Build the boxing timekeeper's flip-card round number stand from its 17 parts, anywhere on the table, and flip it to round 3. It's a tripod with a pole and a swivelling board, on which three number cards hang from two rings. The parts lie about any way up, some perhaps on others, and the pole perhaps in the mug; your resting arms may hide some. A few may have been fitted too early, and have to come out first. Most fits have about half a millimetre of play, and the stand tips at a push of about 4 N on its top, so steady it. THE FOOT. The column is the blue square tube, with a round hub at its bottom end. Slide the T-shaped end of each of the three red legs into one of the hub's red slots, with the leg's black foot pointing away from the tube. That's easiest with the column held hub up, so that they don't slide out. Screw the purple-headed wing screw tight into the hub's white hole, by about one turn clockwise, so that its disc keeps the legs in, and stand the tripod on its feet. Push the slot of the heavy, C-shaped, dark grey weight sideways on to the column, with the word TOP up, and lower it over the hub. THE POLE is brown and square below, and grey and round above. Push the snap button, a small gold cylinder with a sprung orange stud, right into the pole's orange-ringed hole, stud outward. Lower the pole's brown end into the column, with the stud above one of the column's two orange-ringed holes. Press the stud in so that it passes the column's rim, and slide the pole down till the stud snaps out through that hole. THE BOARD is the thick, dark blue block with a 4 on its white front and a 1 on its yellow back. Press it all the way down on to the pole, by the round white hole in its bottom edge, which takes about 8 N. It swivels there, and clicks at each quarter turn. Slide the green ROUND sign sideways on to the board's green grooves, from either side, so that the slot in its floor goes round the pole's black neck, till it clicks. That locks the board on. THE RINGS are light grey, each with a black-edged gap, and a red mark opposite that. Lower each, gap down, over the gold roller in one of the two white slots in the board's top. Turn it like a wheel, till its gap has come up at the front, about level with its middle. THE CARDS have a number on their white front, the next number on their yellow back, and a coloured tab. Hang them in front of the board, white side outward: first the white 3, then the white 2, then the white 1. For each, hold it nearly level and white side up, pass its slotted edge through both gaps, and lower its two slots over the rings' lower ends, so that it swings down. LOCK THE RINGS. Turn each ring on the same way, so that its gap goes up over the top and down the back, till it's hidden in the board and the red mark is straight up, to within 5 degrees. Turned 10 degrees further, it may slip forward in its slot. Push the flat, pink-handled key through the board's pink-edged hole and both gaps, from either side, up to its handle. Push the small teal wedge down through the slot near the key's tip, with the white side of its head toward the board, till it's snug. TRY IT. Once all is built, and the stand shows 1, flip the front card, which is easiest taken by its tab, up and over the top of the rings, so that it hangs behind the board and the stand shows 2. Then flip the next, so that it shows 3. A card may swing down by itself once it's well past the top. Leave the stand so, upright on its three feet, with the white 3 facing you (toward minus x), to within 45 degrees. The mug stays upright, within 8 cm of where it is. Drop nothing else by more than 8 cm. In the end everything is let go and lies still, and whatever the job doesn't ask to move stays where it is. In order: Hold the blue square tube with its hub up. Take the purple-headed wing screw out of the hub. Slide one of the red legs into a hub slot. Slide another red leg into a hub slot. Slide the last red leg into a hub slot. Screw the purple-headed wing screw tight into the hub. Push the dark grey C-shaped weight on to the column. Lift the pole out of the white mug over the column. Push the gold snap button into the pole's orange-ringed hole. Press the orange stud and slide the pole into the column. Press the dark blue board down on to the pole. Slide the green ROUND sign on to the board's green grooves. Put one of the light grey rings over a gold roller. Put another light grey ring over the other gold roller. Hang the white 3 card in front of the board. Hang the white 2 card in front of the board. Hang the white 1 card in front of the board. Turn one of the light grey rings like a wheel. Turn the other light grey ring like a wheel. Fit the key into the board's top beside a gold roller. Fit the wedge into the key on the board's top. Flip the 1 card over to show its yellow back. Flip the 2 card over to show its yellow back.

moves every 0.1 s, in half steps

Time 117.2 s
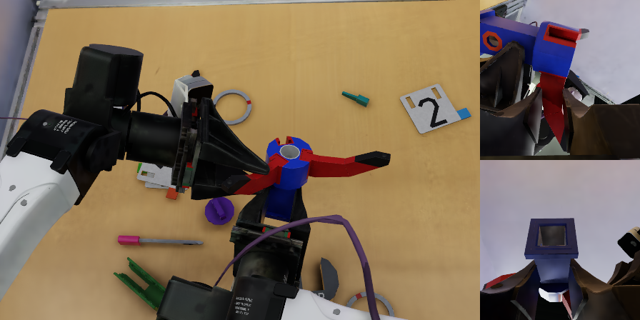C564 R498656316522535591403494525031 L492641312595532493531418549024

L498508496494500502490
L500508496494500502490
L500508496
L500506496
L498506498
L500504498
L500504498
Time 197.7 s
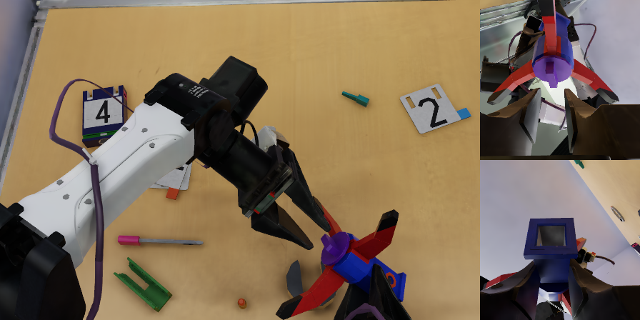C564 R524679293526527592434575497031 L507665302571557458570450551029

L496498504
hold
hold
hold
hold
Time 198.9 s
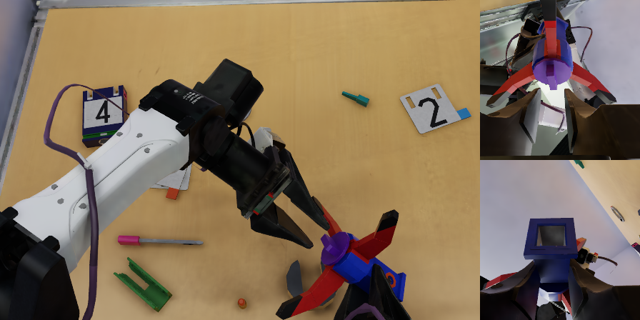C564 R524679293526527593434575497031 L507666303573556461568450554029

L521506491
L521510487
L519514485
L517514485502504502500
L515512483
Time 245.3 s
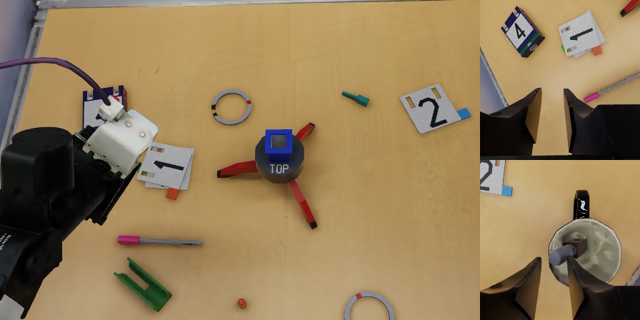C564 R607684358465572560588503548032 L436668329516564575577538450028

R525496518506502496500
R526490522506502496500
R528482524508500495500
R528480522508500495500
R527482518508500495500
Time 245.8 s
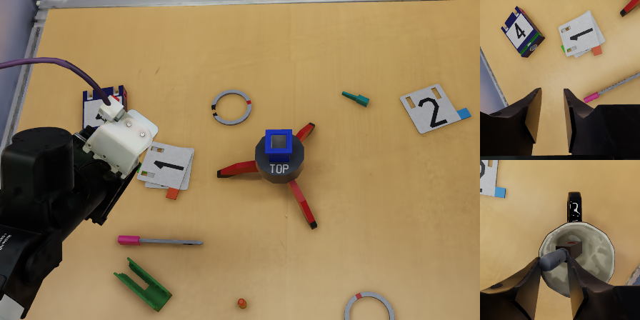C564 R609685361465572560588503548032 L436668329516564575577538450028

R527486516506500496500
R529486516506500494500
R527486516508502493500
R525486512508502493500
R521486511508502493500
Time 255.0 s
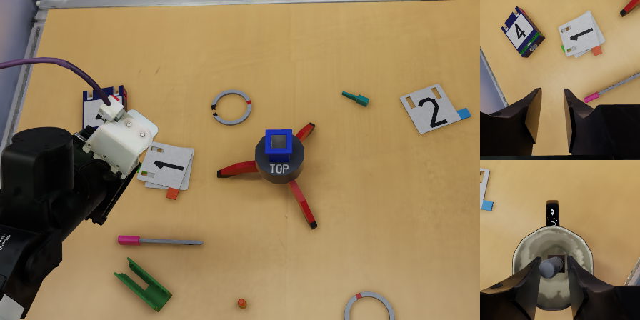C564 R614687365460558571587501549032 L436668329516564575577539450028

R498490496506502502500
R498490496
R498490496
R498490496
R498490494
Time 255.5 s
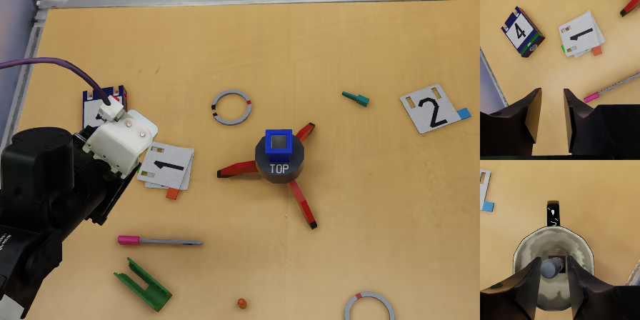C564 R614687364460557572587501549032 L436668329516564575577539450028

R500490496
R500490498
R500494502
hold
R498504500
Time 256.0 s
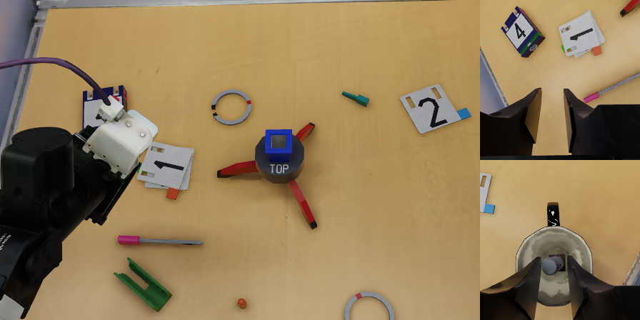C564 R614685364461556573588500548032 L436668329516564575577539450028

R498504500
R498504500
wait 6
R498502500498500500475
R500502500498500500475
R500502500498500500483
R500504498498500500490
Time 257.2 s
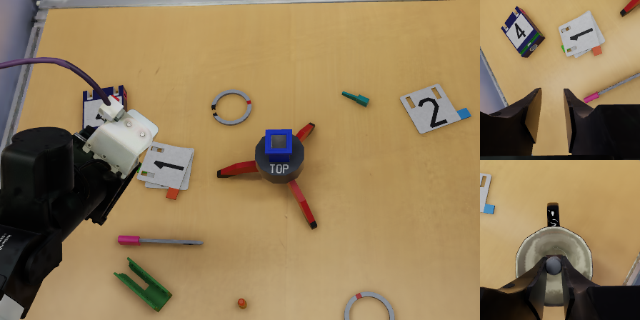C564 R614685364461555573588500548018 L436668329516564575578539450028

R500504498498500500490
R500504498498500500490
R502504498
R500504498
hold
hold
hold
R500504498
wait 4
R498490494496500502490
R495480488492500505490
R493458486492500505490
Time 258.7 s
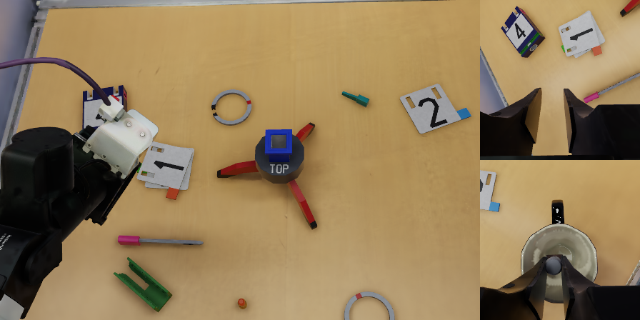C564 R613684363459557571588503548018 L436668329516564575578539450028

R495438490496500502490
R495414488496500502490
R495392488
R497376492
R500372494506500496490
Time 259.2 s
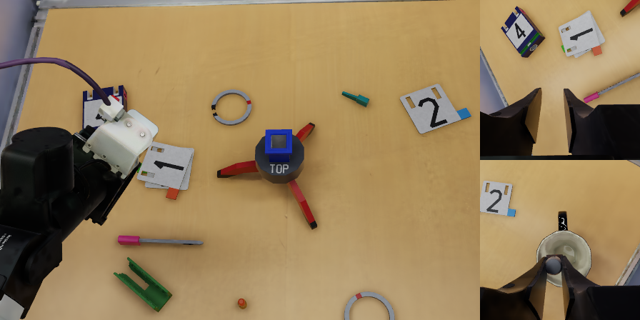C564 R613668362458558569588506548018 L436668329516564575578539450028

R504390500510502493490
R509412507512502493490
R508450505508502495490
R508472505506502496490
R510492505
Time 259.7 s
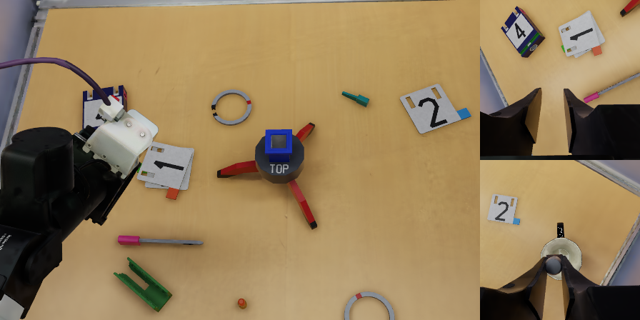C564 R613655362459556572588502548018 L436668329516564575578539450028

R511498507
R511496509
R513496509506502496490
R513496511506502496490
R511496511506500496490
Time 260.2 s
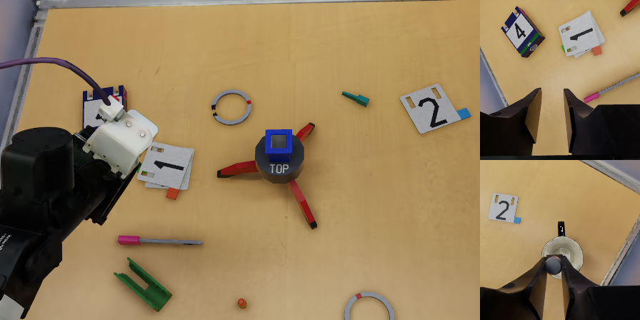C564 R613655362459557572588502548018 L436668329516564575577539450028

R511496509
R509496507
R506496506
R502496504
hold
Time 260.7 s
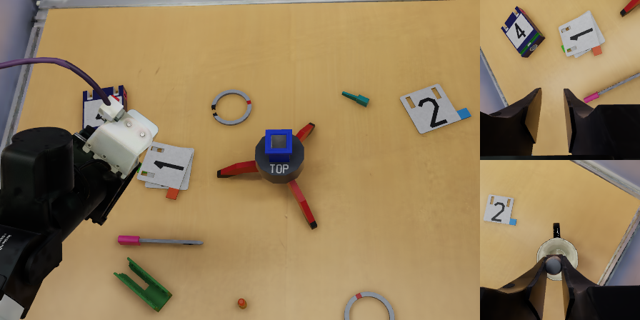C564 R614655363460556573588500548018 L436668329516564575577539450028

hold
hold
hold
R483476491498496504490 L520520469477494488512
R467454484494492506490 L542542435454486477512
R438430478502482504490 L572550405430476469509
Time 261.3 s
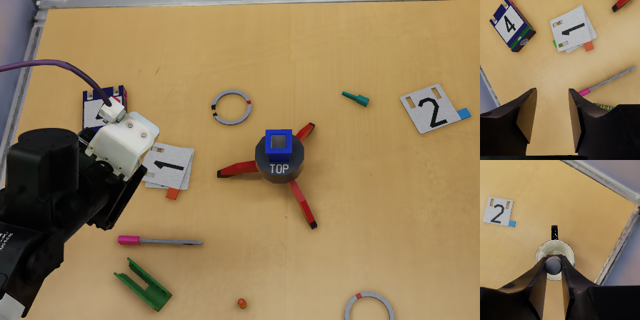C564 R614649364461555574588497548018 L439670325518570569581530449039

R412422468508472503490 L594550385416470468500
R385438458510464505490 L604542379410462476500
R364434449517458507490 L602538375409454484500
R354426440522456504490 L600536379412450498500
R349428434524454506490 L598536383416446510500
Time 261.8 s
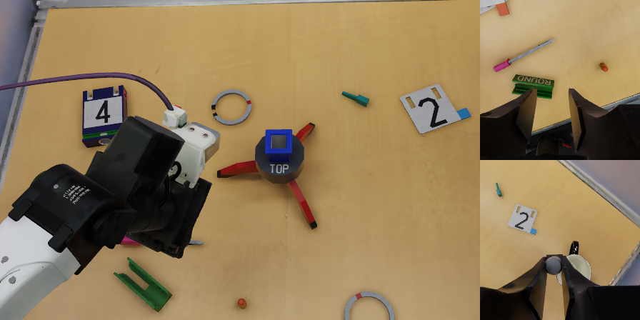C564 R598640359448551569577493563018 L462677308519593532590497456039

R353440438524454506490 L601548393429450519500
R358452443523452508490 L602558401439454524500
R362466445521454509490 L577574423455466523500
R362470445521454509490 L556580446469476518500
R362470441521454511490 L520570463481484515500
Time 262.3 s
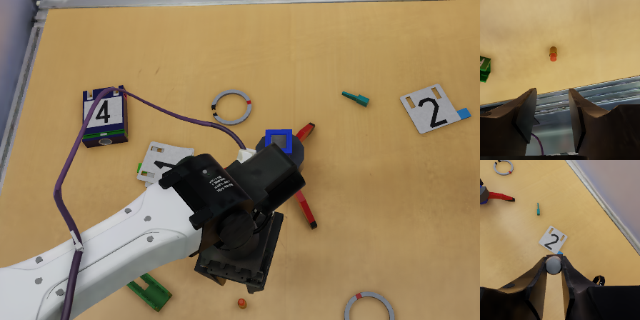C564 R573634351431542559559486580018 L481690295504600506596497472039

R362464439523454510490 L498560472487492511500
R364462439525454510490 L484542477489496511500
R366466439523454510490 L484528477491498509500
R368470441521454513490 L489516481491498509500
R370472441521454513490 L487514481491498509500
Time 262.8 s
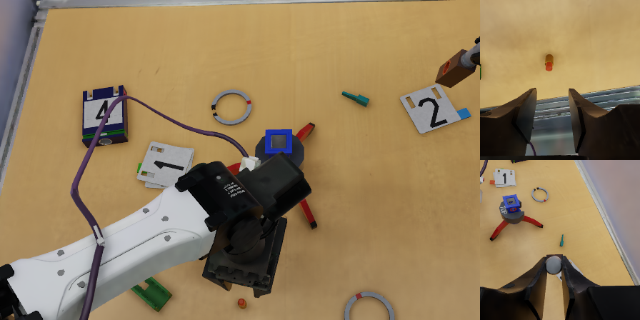C564 R549629342416533543537476590018 L481694294503600504597498475039

R372476441519454513490 L485512479491500509500
R372474439517456513490 L485512479491500509500
R373472436517456515490 L485512479491500509500
R375472434515456515490 L487508483492500507500
R379472432513456515490 L491504489494500504500
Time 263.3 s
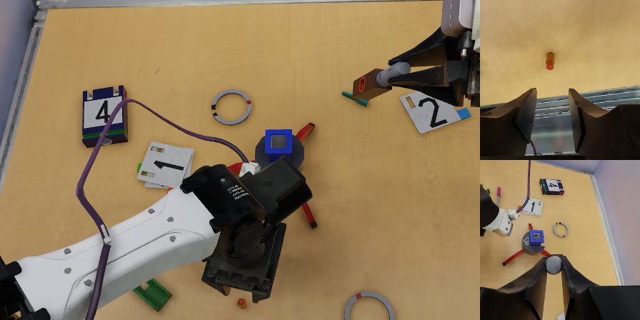C564 R524626334406524522513465593018 L480696292501600502597500475039

R381470432513456515490 L493500492
R387474433509458513490 L496500496
R393480437507460512490
R416488450501468508490
R435496462496474506490
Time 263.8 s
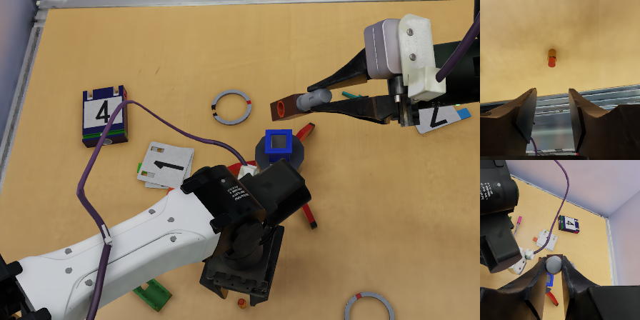C564 R504621324402518500493457590018 L480696292500600500597500475039

R462498478494484504490
R481496483494490502490
R491494485496494502490
R493494484496494502490
R493498484494494502490
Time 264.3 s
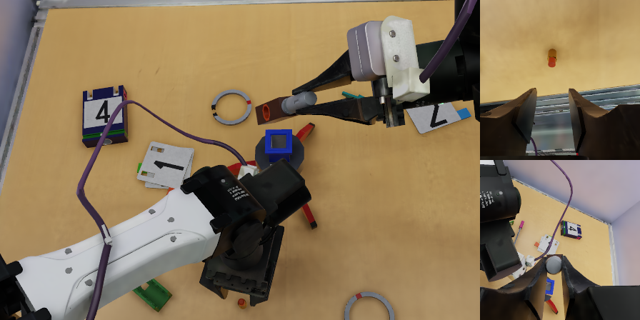C564 R501621323401517497490457590018 L480696292500600500597500475039

R495500484494494502490
R495500486494494500490
R497502488
R499502492
R500504496
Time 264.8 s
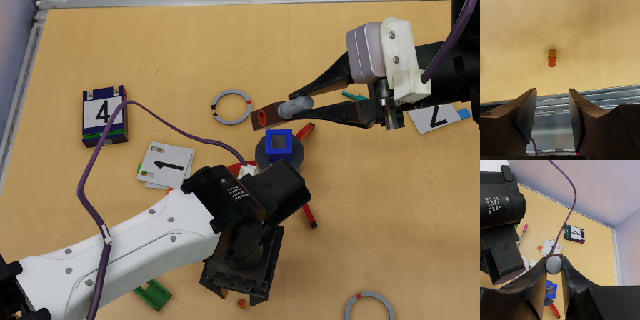C564 R500620322401516494488458590018 L480696292500600500597500475039

R502504498
hold
hold
hold
hold
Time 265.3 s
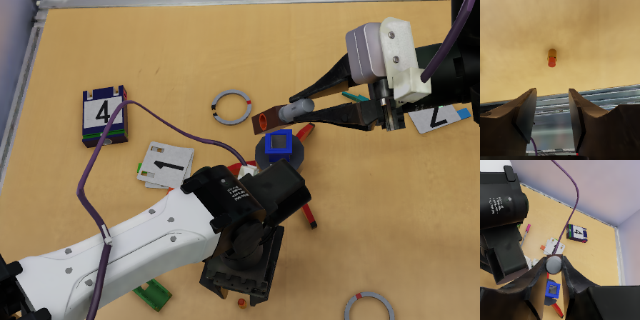C564 R500621321402516494488460591018 L480696292500600500597500475039

hold
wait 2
L504516506502498498492
L505530510504498496492
L507538512504498494494
L507536512504498494500
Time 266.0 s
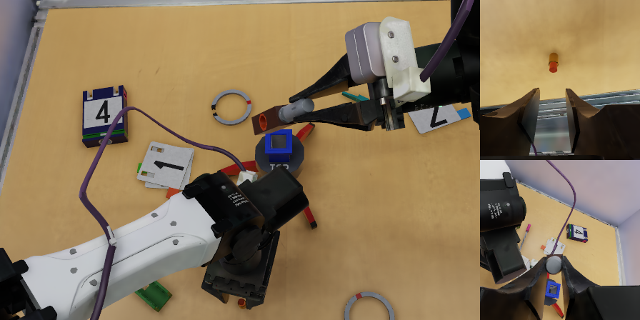C564 R500621321402517494488460591018 L479700291500600500597500475032

L511532511504498496500
L509528509
L507524510
L502524506498500500500
L500524502
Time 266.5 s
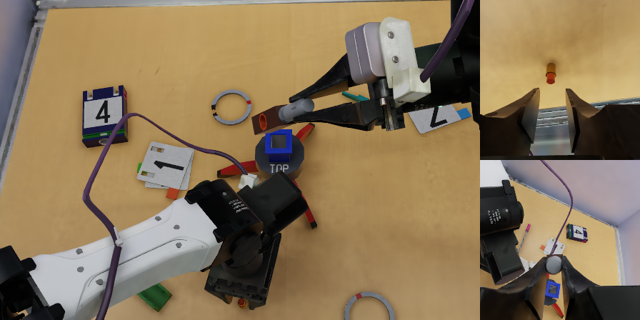C564 R500621321402517494488460591018 L480704291501600501597499475032

L496526500496498502500
L494526498496498504500
L496520502
L500516504
L500510504
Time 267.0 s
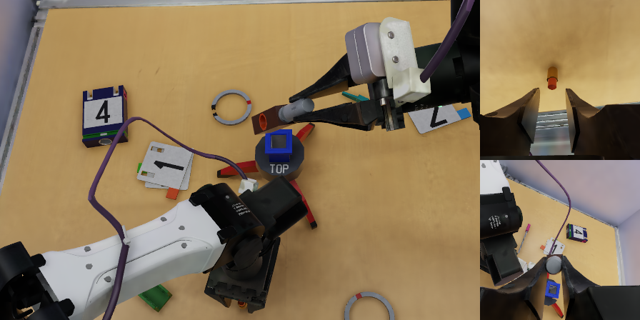C564 R500621321402517494488460591018 L479706291500600500597500475032

L500510504
L498508504
L498508504
L498508504
L498506504
hold
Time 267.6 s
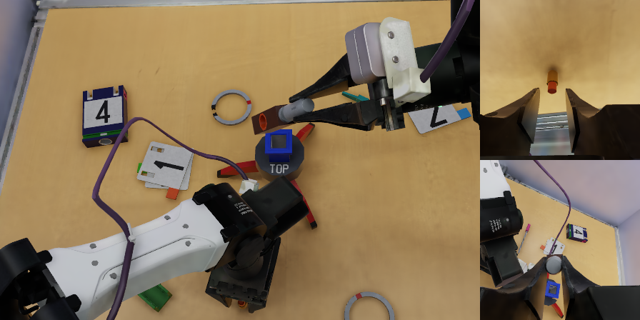C564 R500621321402517494488460591018 L479707291499600500597500475032

hold
hold
hold
L500498498500500500468
L500500498500500500468
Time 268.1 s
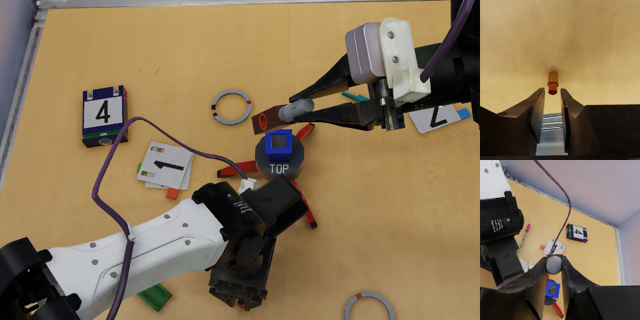C564 R500621321402517494488460591018 L479707291500600500597500475015

L500500498500500500479
L500500498500500500492
L500498500500500500492
L500500500500500500492
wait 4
L493476492496502502492
L485454487494502506492
L472430474494504502492
L466406468496506494492
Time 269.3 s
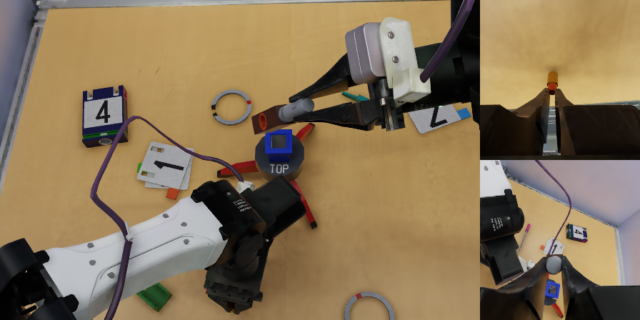C564 R500621321402516494488459591018 L476704289496600496597503475009

L447384453499514480492
L428370443500520472492
L409370434500528464492
L399378427499534460492
L405382434503544452492
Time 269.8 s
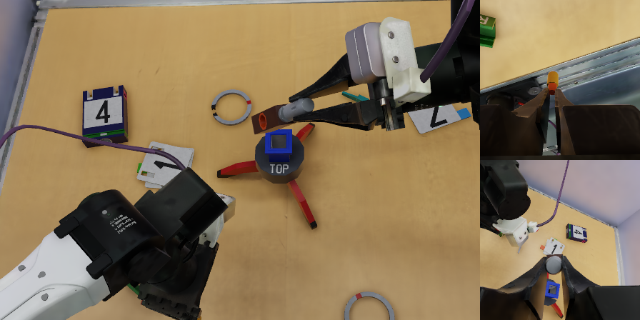C564 R500621321402516494488459591018 L463681281519598501593483467009

L416380442508552443492
L439374464524558436492
L463360488539562427492
L490348529559560424492
L506344556573556425492
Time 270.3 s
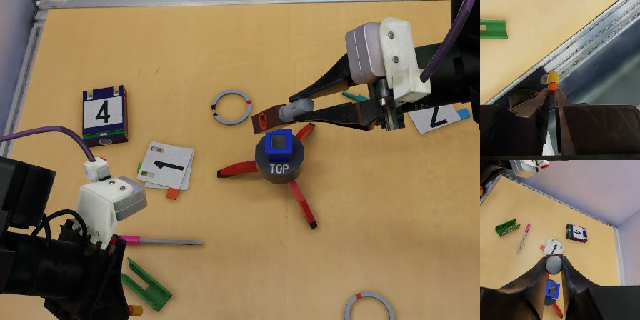C564 R500621321402516494488459591018 L449657281553584513574461446009

L530350586584552436492
L547354609588546444492
L571370624587540454492
L583376635587534460492
L597390634580528469492
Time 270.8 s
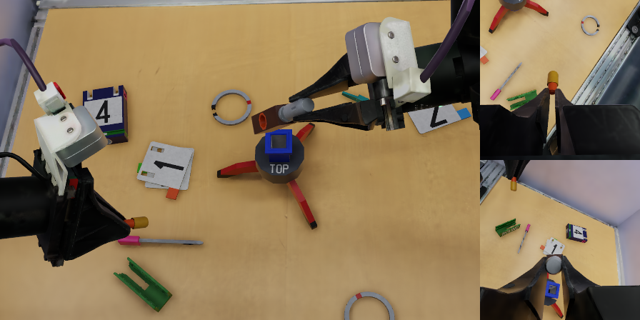C564 R500621321402516494488459591018 L455639302576557531553474419009

L609392627574524471492
L616410616561518476492
L614428611551512479492
L602452591535506486492
L591470576525502488492
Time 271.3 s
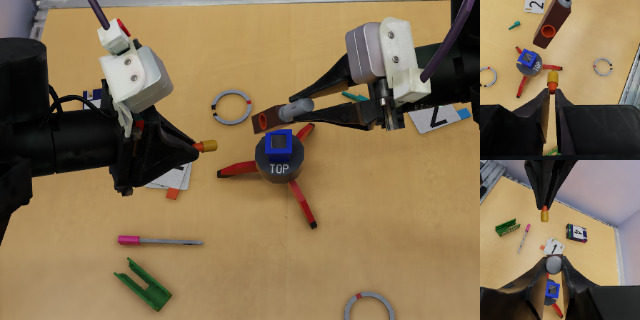C564 R500621321402516494488459591018 L475632319585542532539491408009

L572486551516502493492
L560490530512502493492
L539486515510502493492
L525482510510500493492
L515478509510500493492
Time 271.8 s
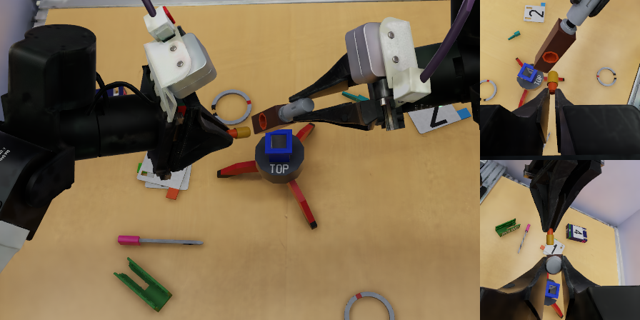C564 R500621321402516494488459591018 L483634323585541532538492408009

L513480509510500495492
L513480507508502495492
L513480507508502495492
L510482505508502495492
L508482503508502495492
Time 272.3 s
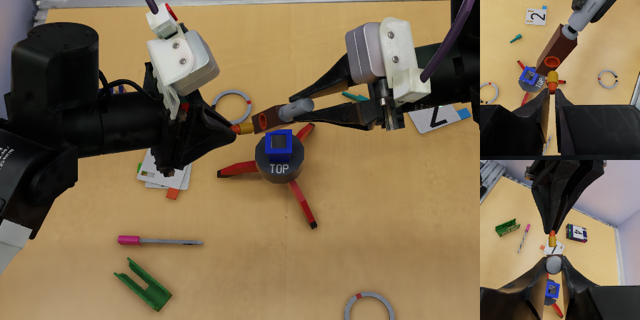C564 R500621321402516494488459591018 L484633324586540532538493408009

L504484502506500496492
L502488500
L500492498
L500494498
L498496496
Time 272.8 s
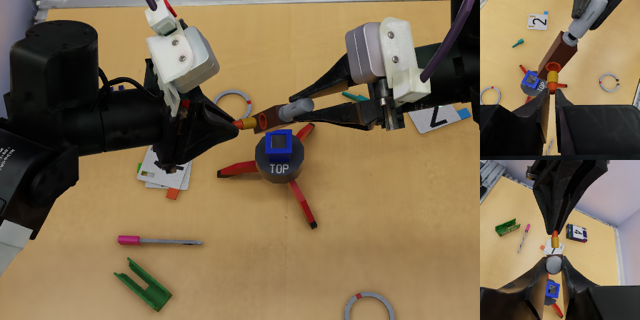C564 R500621321402516494488459591018 L485632324586538533538494408009

L498496496
L498496496
L498496496
L498496498
L498496498
L498496498
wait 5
L504504502500502502492
L508506505502504502492
L511508507502506502492
L513510507502506502492
L517512511502506502492
L519512511502506502492
